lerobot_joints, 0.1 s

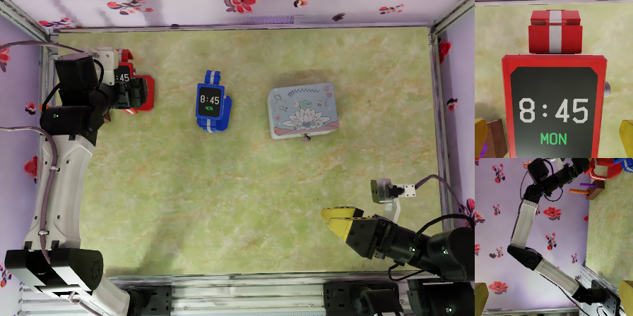R joints 2 53 46 -11 -66 68, 246 -141 325, 36 92 -13, 6 -16 -98, 93. L joints 1 124 110 -41 2 2, 562 304 144, 58 -2 -82, -4 -100 0, 92. Camera 307 20 862, 9 0 -100, -2 -100 0
{"right_j1.pos": 1.6, "right_j2.pos": 52.9, "right_j3.pos": 46.3, "right_j4.pos": -10.5, "right_j5.pos": -65.6, "right_j6.pos": 68.1, "right_grip.pos": 100, "left_j1.pos": 0.9, "left_j2.pos": 124.2, "left_j3.pos": 110.2, "left_j4.pos": -40.5, "left_j5.pos": 1.8, "left_j6.pos": 2.4, "left_grip.pos": 99}

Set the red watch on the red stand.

{"right_j1.pos": 1.6, "right_j2.pos": 52.9, "right_j3.pos": 46.3, "right_j4.pos": -10.5, "right_j5.pos": -65.6, "right_j6.pos": 68.1, "right_grip.pos": 100, "left_j1.pos": 1.0, "left_j2.pos": 118.8, "left_j3.pos": 108.3, "left_j4.pos": -40.4, "left_j5.pos": 1.8, "left_j6.pos": 2.4, "left_grip.pos": 100}
